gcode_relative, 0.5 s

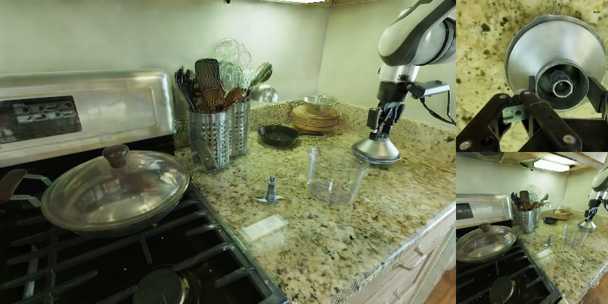R 568 -237 83, -1 0 -100, 0 100 0, 58. Camera 197 504 366, 79 -42 -45, -47 -88 0

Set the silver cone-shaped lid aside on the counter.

G91 G1 X-4.4 Y1.2 Z14.1 A0.0 B0.0 C0.0 S15.2
